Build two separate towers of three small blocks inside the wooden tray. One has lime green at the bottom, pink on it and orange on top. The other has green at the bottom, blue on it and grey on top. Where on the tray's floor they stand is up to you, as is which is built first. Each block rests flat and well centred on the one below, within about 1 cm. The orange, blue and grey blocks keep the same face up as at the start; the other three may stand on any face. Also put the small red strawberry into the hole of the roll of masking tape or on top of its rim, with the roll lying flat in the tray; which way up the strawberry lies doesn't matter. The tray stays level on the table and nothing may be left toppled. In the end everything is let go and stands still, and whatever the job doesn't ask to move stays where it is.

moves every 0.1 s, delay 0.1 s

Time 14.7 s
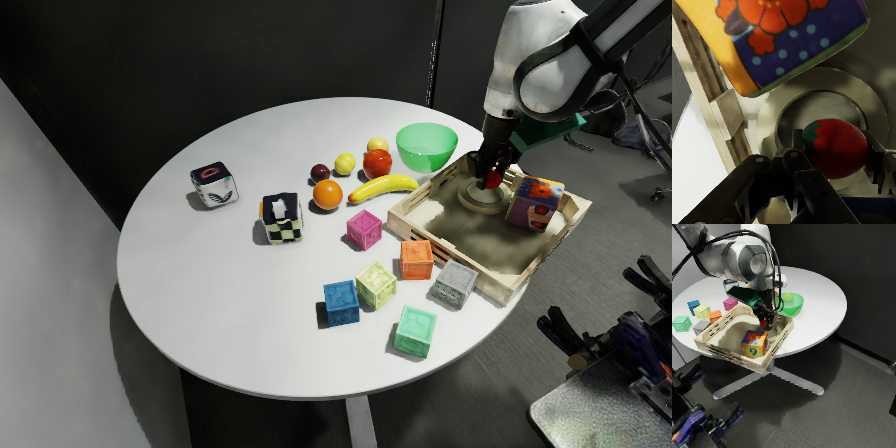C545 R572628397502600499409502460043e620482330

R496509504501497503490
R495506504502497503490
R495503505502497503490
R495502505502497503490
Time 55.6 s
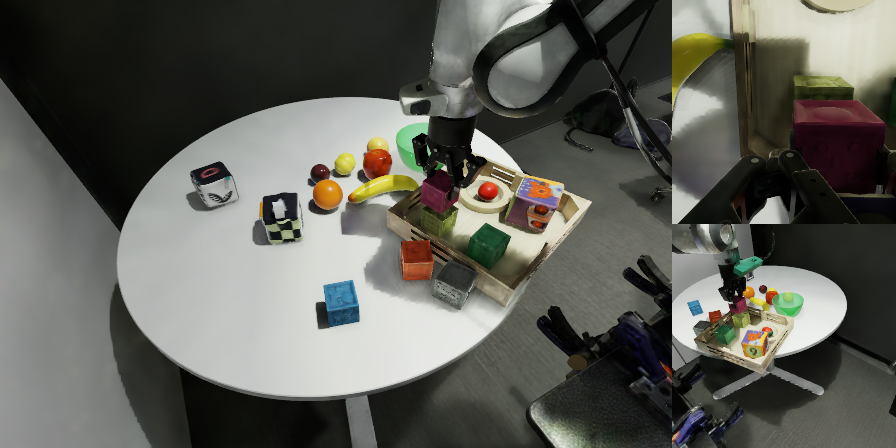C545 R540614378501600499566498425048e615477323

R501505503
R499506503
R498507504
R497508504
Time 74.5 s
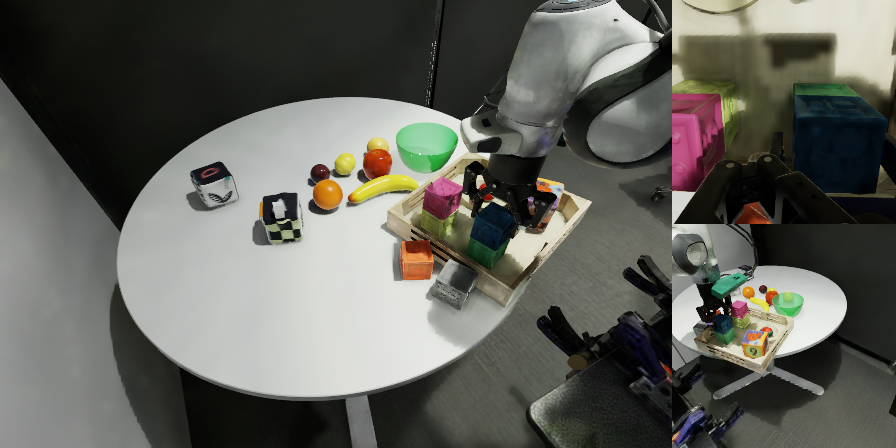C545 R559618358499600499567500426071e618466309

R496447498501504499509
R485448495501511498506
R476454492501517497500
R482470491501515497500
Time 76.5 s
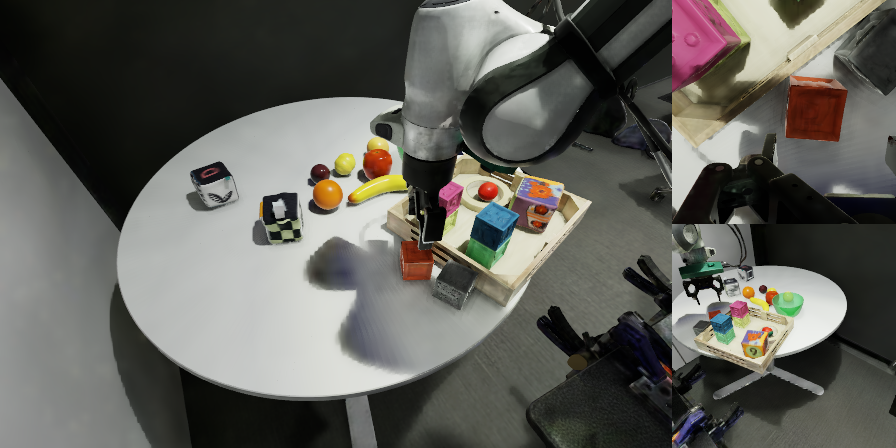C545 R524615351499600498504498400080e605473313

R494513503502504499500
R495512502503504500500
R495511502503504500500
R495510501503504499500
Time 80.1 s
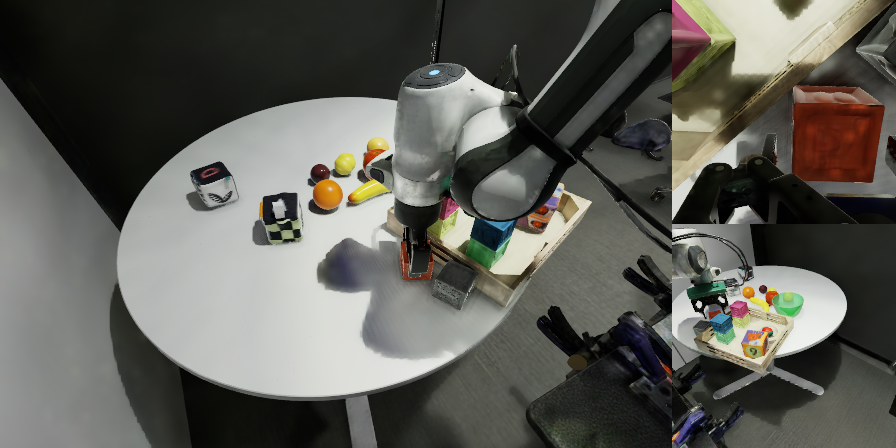C545 R522633352500600500499500400080e596484320

R498503500
R499503500
R499502500
hold
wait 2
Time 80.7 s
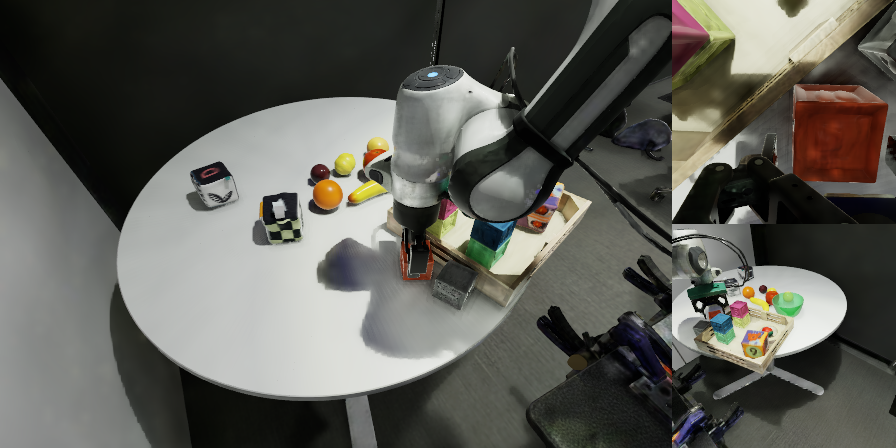C545 R522634352500600500499500400080e595484320

hold
hold
R500500499500499500460
R500500499500499500460
R500500499500499500460
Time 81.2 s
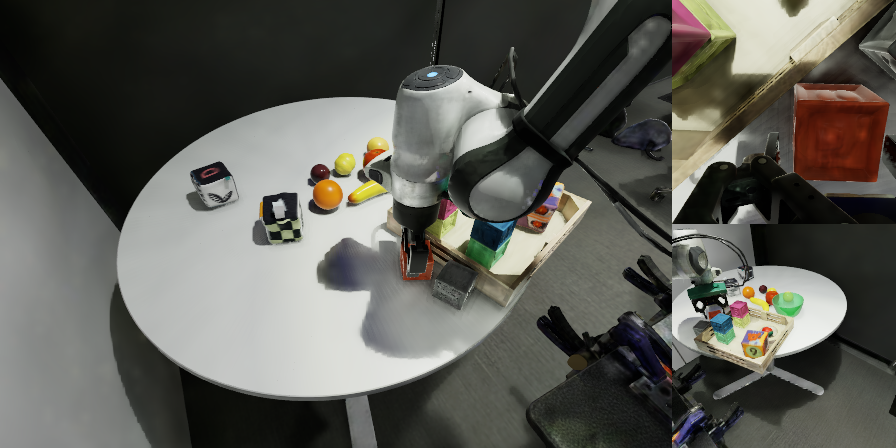C545 R522634352500600500499500400067e595484320

R501500500500500500460
R501500500500500500460
R501500500500500500460
R501500500500500500460
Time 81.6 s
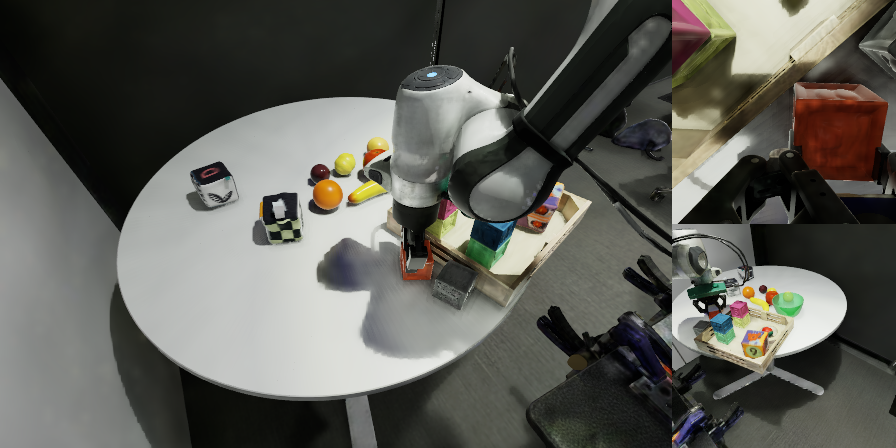C545 R522633352500600500499500400048e595484320

R501500500500500500460
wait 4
R499490497
R496480494
R497459495
R498440495
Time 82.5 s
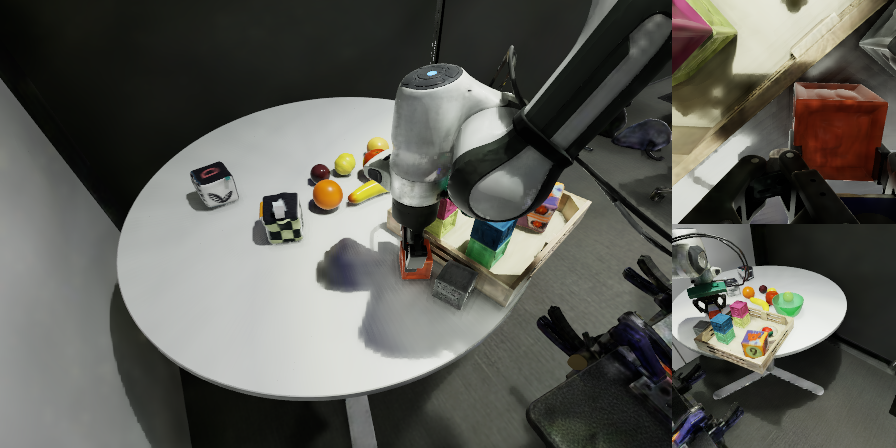C545 R521632352499600501500501400048e596483319

R504430497499494499490
R512427500498487498490
R519435503498480498490
R523444506498476498490
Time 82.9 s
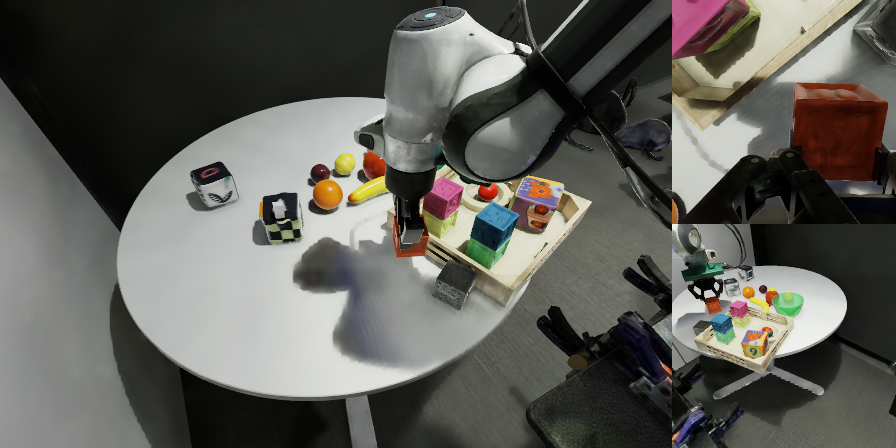C545 R518615354498600502506502400048e601476314

R527454511497474498490
R528461514497473498490
R530470519497472498490
R531476522497472499490
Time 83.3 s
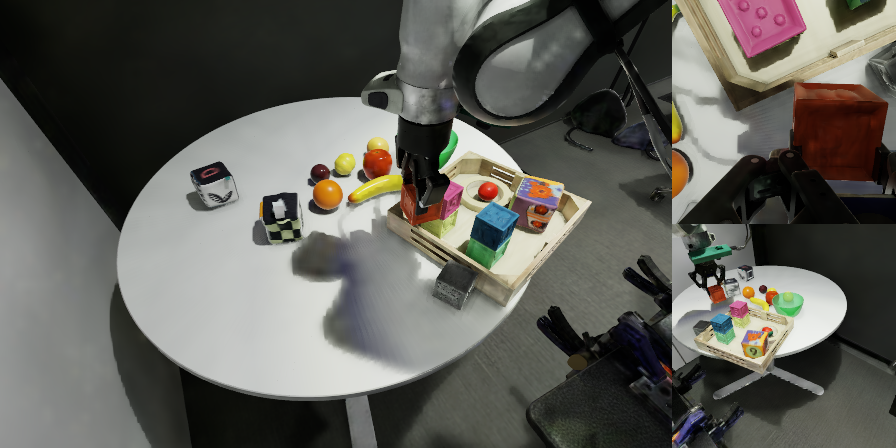C545 R524602361499600503531503405048e609470310

R531483524497472499490
R529487524496473499490
R521490515496480499490
R516495511496485499490
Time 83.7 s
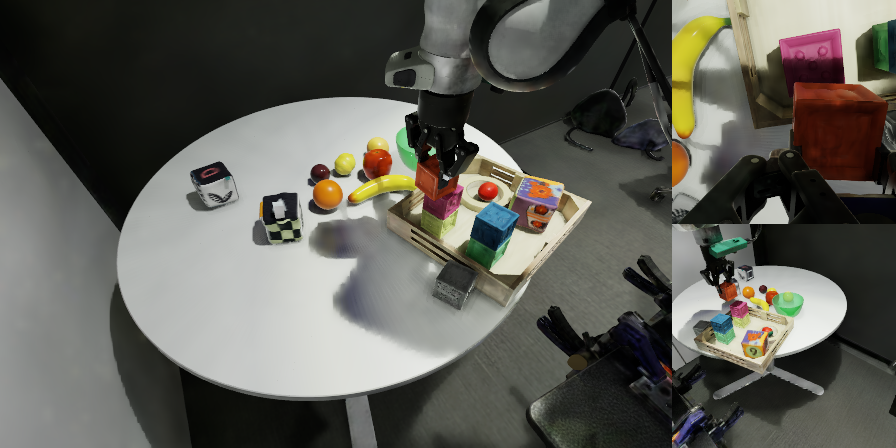C545 R533599371500600503555503416048e613468311

R511498509496489500490
R509501508496490500490
R508503509496492500490
R504502507496494500490
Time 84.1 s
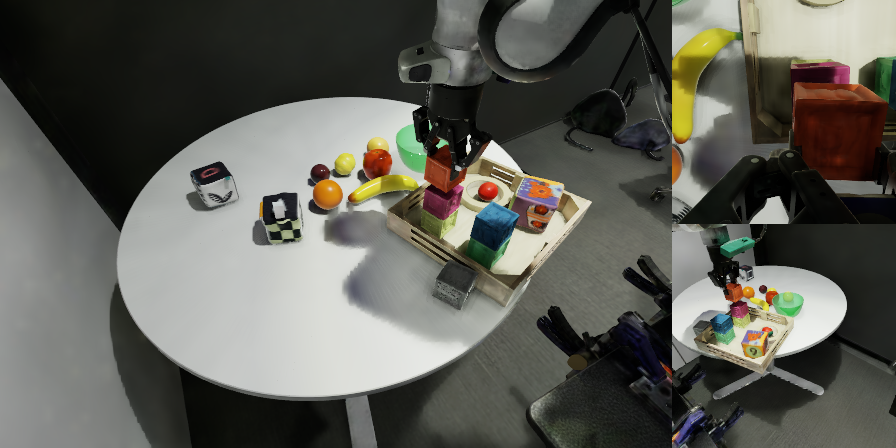C545 R538599375500600502564502423048e615469312

R501504504497496500490
R499506502497497500490
R499507501497497500490
R499508502498497500490
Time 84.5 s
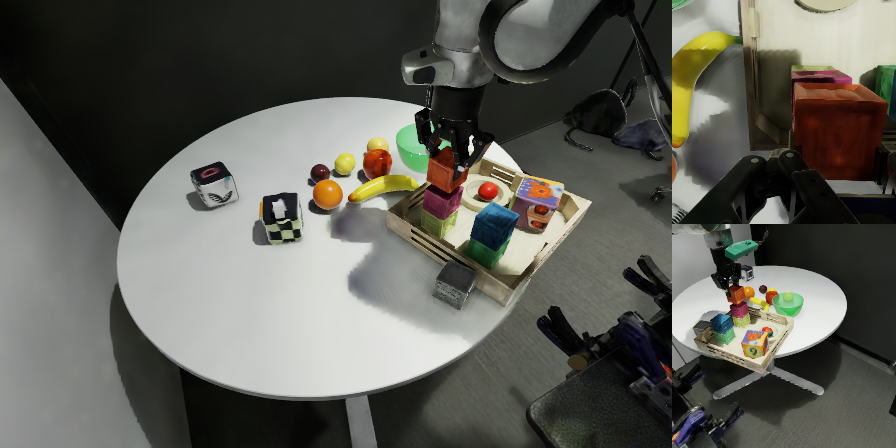C545 R539601376500600501565501424048e615470314

R499508503499497500490
R498508504
R497505503
R496502503
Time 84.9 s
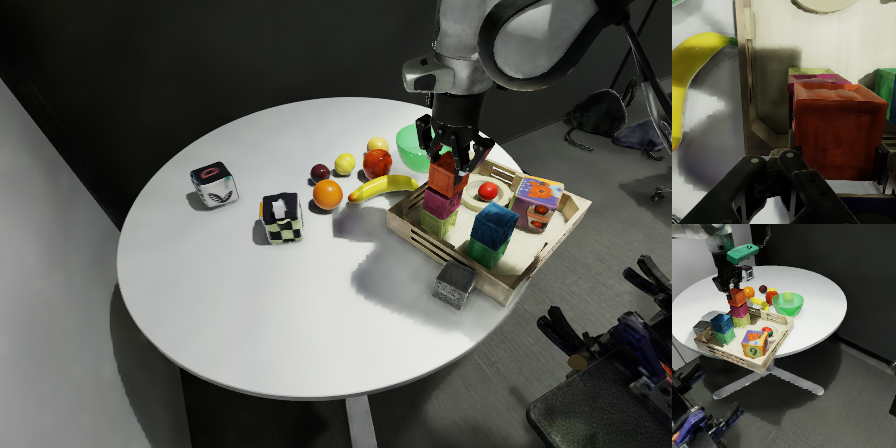C545 R540604376501600500565500424048e615471315

R495500502
R495498503
R495498502
R496498502
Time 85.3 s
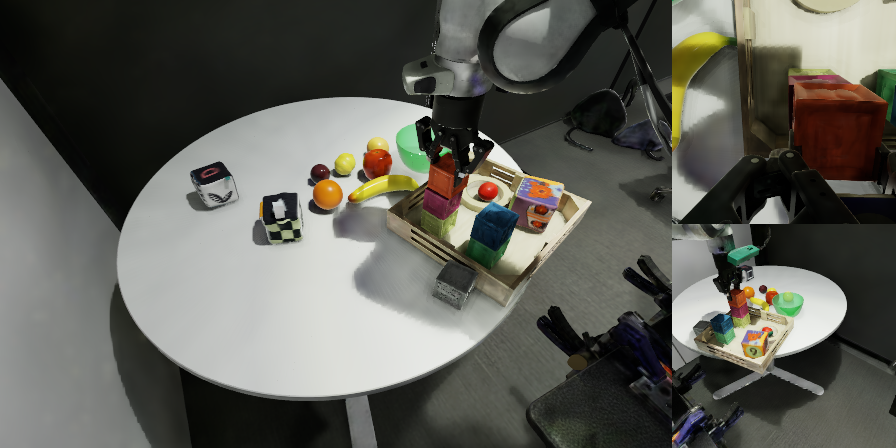C545 R540604376501600500566500424048e615471316

R496499502
R498500501
hold
hold
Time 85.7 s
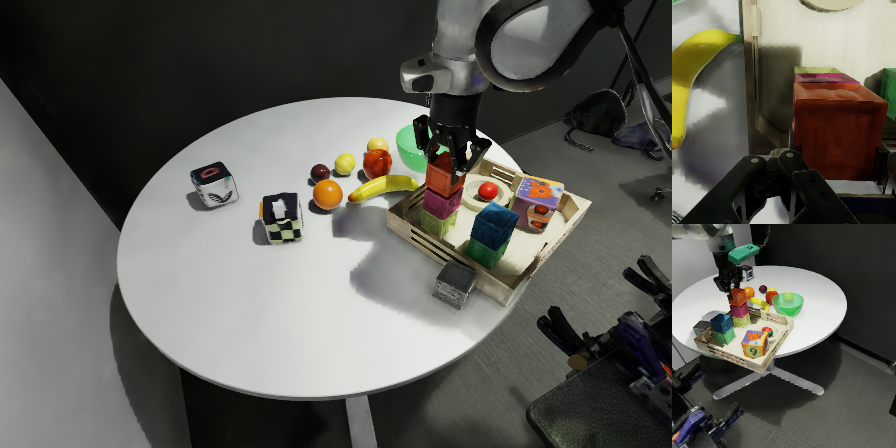C545 R539604377500600500567500425048e615471316

hold
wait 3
R501502499
R501504499
R501504499499500500523
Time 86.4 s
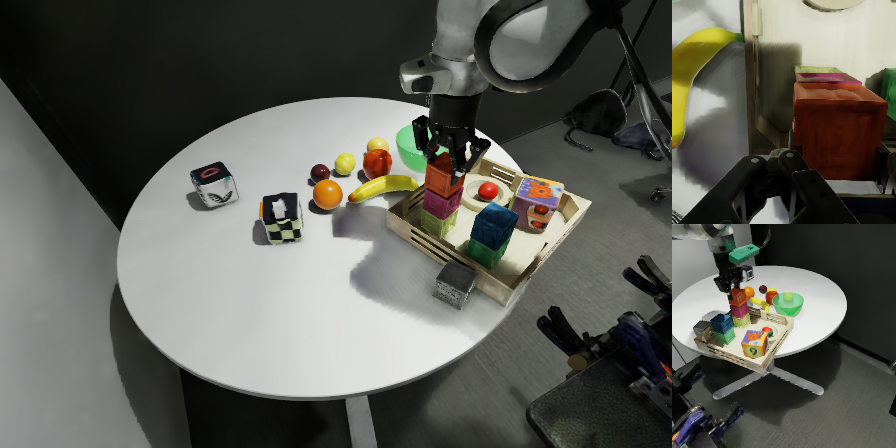C545 R538604377500600500567500426048e615472317

R501503500499500500523
R501502500500500500523
R500501501500500500516
R500501500500500500507
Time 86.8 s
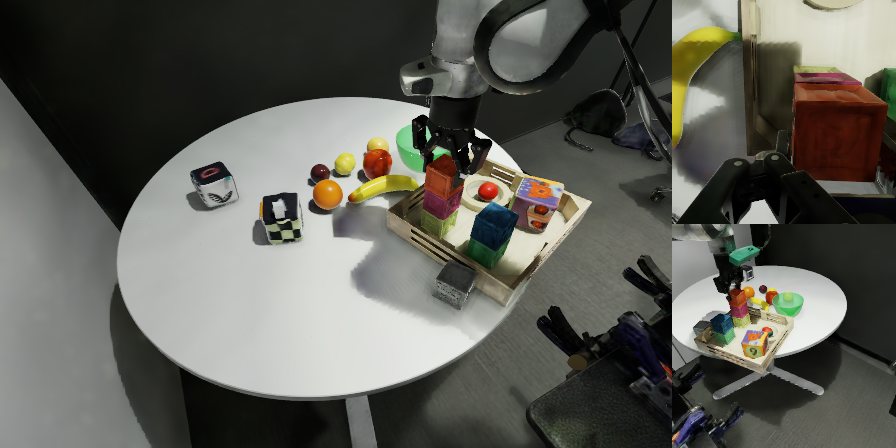C545 R539605377500600500567500426071e615472317

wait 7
R500490500
R500481500
R501465497500500500509
R502450492500500500509
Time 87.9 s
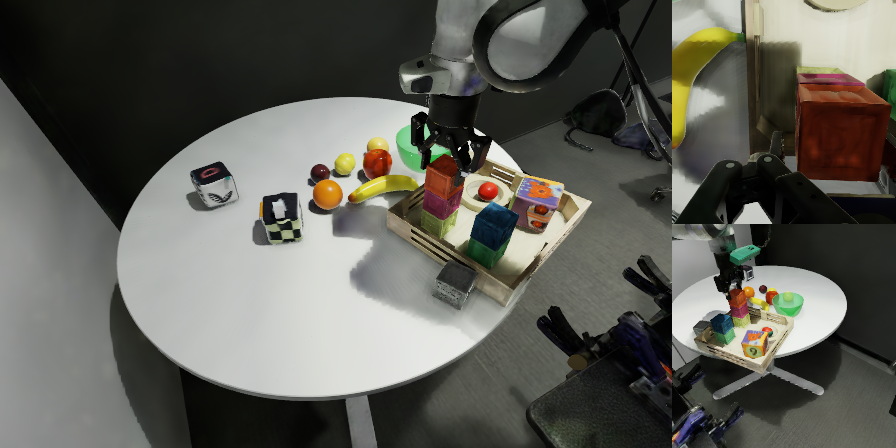C545 R538604378500600500567500426072e615471316

R503450477499499500506
R506455463499498500500
R508471464
R512487457499498499500
